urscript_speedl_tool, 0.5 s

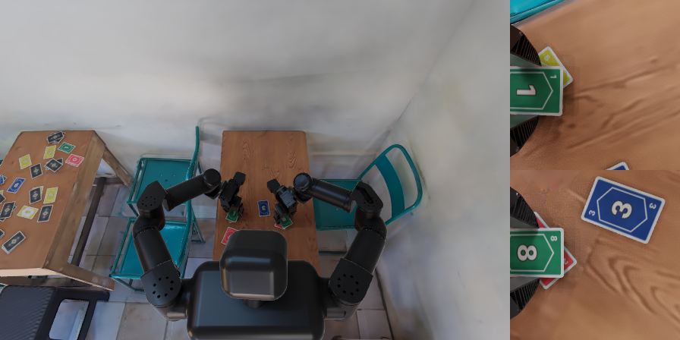R 107 1197 477, 0 100 0, 88 0 48, 52. L -130 1199 512, 0 100 1, 93 0 -38, 52. Camera 1225, -2 85 53, 100 2 0

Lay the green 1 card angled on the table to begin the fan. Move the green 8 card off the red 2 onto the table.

speedl(in_tool([-0.078, -0.014, -0.001, 0.00, 0.00, 0.69]), a=5) # right
rq_move(133) # right
speedl(in_tool([-0.032, 0.081, -0.005, 0.00, 0.00, -0.80]), a=5) # left
rq_move(132) # left
